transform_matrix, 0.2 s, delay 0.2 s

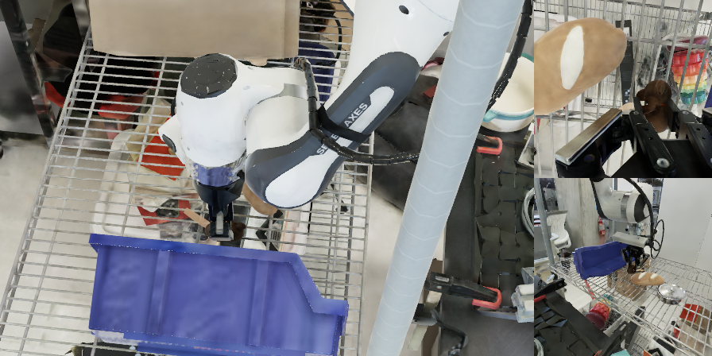R 665 91 30, -1 2 -100, -20 98 2, 30. Camera 478 701 1130, 11 -54 -84, -98 -20 0
matrix: -0.980 -0.196 -0.014 0.665 -0.196 0.980 0.019 0.091 0.010 0.022 -1.000 0.030; gripper: 0.030

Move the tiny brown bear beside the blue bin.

matrix: -0.984 -0.177 -0.005 0.676 -0.177 0.984 0.004 0.088 0.004 0.005 -1.000 0.017; gripper: 0.000
